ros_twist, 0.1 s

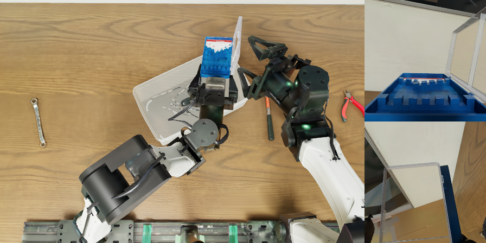R 404 -129 267, 82 54 -20, -29 9 -95, 93. L 385 -58 231, 98 -11 16, -13 -98 12, 70. Camera 30 25 903, 31 0 -95, 1 -100 0

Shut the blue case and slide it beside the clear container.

right_twist: {linear: {x: 0.037, y: 0.028, z: -0.013}, angular: {x: 0.01, y: 0.01, z: -0.02}}
right_gripper: {position: 0.094}
left_twist: {linear: {x: 0.000, y: 0.000, z: 0.000}, angular: {x: 0.00, y: 0.00, z: 0.00}}
left_gripper: {position: 0.059}
